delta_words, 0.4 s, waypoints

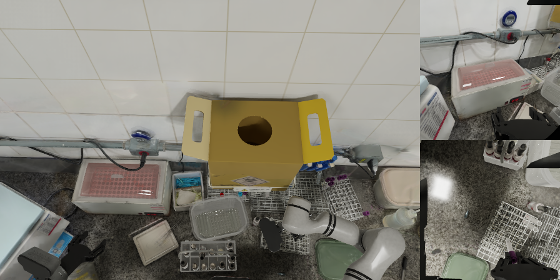R 278 1079 225, 19 98 6, -31 0 95, 15. L -380 962 171, 32 60 73, 93 -3 -38, 62. Camera 1200, -1 88 48, 100 1 0

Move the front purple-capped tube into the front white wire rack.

R down 17 tipaway 0 close 15
